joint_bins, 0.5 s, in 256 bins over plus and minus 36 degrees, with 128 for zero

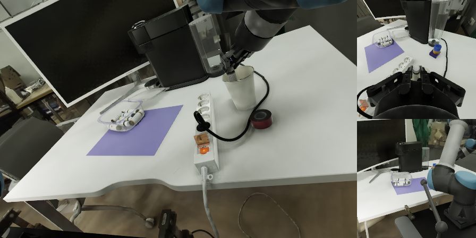R joints -238 -52 87 -106 -44 -108, 592 -362 135, 49 58 -65, 70 -71 -11, 20. Camera 40 -443 361, 76 42 -50, 24 -89 -39

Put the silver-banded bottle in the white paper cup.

128 130 129 126 128 128 0
